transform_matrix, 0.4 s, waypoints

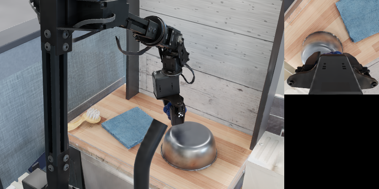R 316 14 90, 8 -7 -99, 64 77 -1, 41. Camera -194 -283 522, 67 50 -55, 60 -80 0
matrix: -0.766 0.638 0.076 0.316 0.635 0.770 -0.071 0.014 -0.104 -0.007 -0.995 0.090; gripper: 0.041

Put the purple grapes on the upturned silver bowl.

matrix: -0.766 0.639 0.075 0.319 0.634 0.769 -0.075 -0.014 -0.106 -0.010 -0.994 0.082; gripper: 0.000
